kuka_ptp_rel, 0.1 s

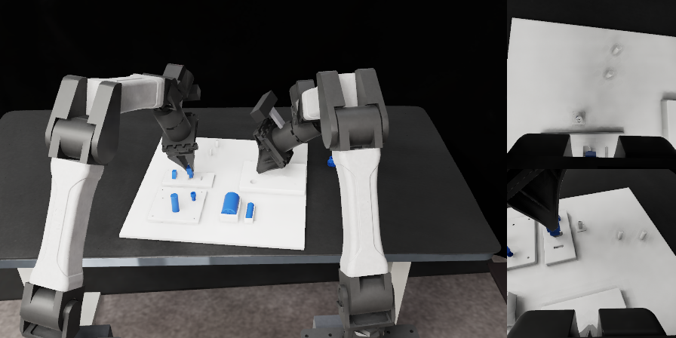R joints 5 123 87 -25 -45 -51, 466 -111 32, 27 73 -62, 93 -36 -2, 0. L joints -21 127 104 -40 3 -15, 465 57 47, 42 -20 -89, -15 -98 15, 10. Camera -542 -43 776, 81 -4 -59, -5 -100 0

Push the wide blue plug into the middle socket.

L: PTP_REL {A1 0.01, A2 0.09, A3 -0.21, A4 0.25, A5 0.00, A6 0.00}
L: GRIP(0.0)
